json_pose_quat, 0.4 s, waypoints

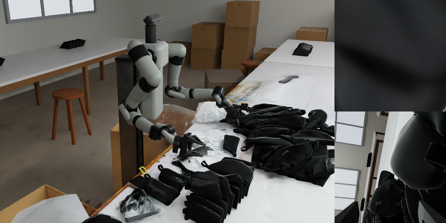R 375 -369 154, 96 -26 -11, -16 -18 -97, 49. L 500 279 55, 54 28 -80, -8 -92 -38, 89. Base. Camera 590 -1800 861, -24 91 -34, 97 25 0
{"right": {"position": [0.375, -0.369, 0.154], "rotation": [0.345, -0.512, 0.541, -0.571], "gripper": 0.049}, "left": {"position": [0.500, 0.279, 0.055], "rotation": [0.174, -0.943, 0.094, -0.267], "gripper": 0.089}, "base": [0.000, 0.000, 0.000]}

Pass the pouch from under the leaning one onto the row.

{"right": {"gripper": 0.050}, "left": {"position": [0.501, 0.281, 0.057], "rotation": [0.178, -0.942, 0.094, -0.268], "gripper": 0.037}}
